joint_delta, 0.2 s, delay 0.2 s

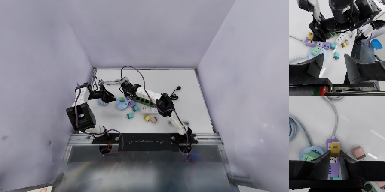R joints 53 139 123 -35 16 18, 389 151 76, 58 32 -74, 49 -87 0, 26. L joints 21 89 65 -71 76 63, 276 243 197, 32 -91 -25, -75 -41 52, 68. Camera -167 11 944, 52 -1 -86, -1 -100 0

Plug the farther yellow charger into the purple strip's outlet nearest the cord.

R500526484488498499474 L500500500500500500499
